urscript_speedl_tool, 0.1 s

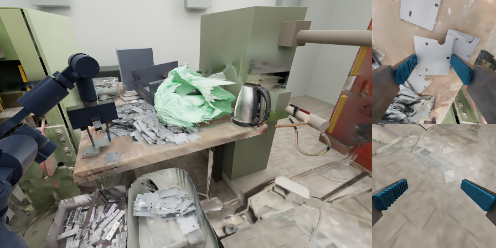R 669 916 171, 43 68 60, 82 -2 -57, 92. L -356 402 611, 0 100 -1, -84 0 -54, 57. Base. Head 34 28. Camera 443, -1 48 88, 100 1 0

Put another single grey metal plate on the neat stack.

speedl(in_tool([0.000, 0.000, 0.000, 0.00, 0.00, 0.00]), a=5) # right
rq_move(3) # right
speedl(in_tool([0.005, 0.016, 0.006, 0.02, 0.01, 0.19]), a=5) # left
rq_move(116) # left
set_base([0.000, 0.000, 0.00])
set_head([0.00, 0.00])
